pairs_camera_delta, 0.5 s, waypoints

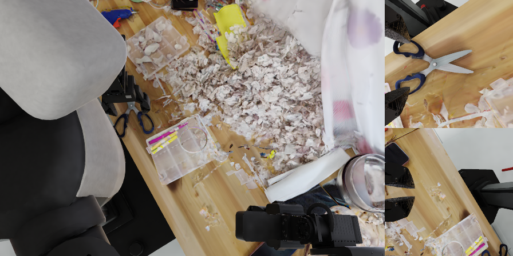R 128 215 719, -34 22 91, 5 -97 25, 13. L -188 -42 945, 2 43 90, 100 -6 1, 75. Camera 943, 0 -25 -97

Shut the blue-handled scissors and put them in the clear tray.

R: grip=+1 | L: position x=+4 y=+25 z=+14 rotation rx=-1.0 ry=-1.2 rz=-3.8 grip=+1
